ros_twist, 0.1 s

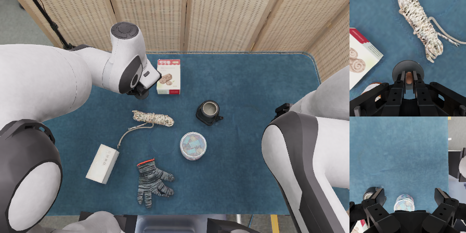R 325 -248 299, -1 1 -100, -100 0 1, 85. L 525 182 108, 0 3 -100, -81 58 2, 10. Camera 154 1 858, 35 4 -94, 12 -99 0

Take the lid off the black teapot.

right_twist: {linear: {x: 0.000, y: 0.000, z: 0.000}, angular: {x: 0.00, y: 0.00, z: 0.00}}
right_gripper: {position: 0.085}
left_twist: {linear: {x: 0.004, y: 0.013, z: -0.119}, angular: {x: -0.01, y: 0.00, z: -0.03}}
left_gripper: {position: 0.000}
